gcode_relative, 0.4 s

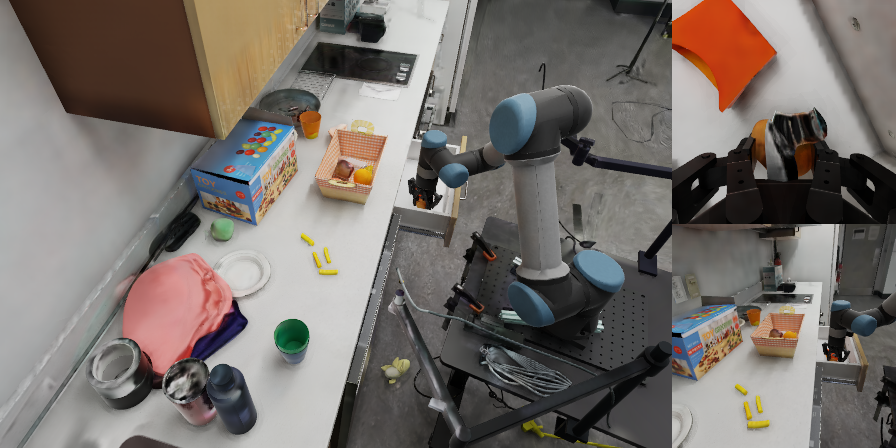R 545 -205 71, 0 0 -100, -98 19 0, 42. Camera 141 890 1188, 39 -55 -73, -81 -58 0

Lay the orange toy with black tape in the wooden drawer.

G91 G1 X0.0 Y0.0 Z-4.2 A0.0 B0.0 C0.0 S7.7
